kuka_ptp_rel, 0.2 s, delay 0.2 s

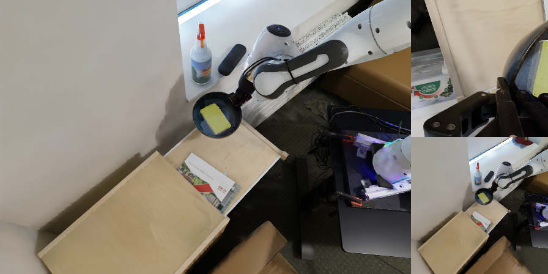R joints -11 23 -6 -122 32 152 8, 592 -158 149, 24 15 -96, 77 57 28, 7. Camera 666 414 1050, 3 -43 -90, -100 -9 1

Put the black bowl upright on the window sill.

PTP_REL {A1 -1.30, A2 -0.56, A3 -0.90, A4 -0.27, A5 0.32, A6 -0.50, A7 -1.23}
GRIP(0.0)
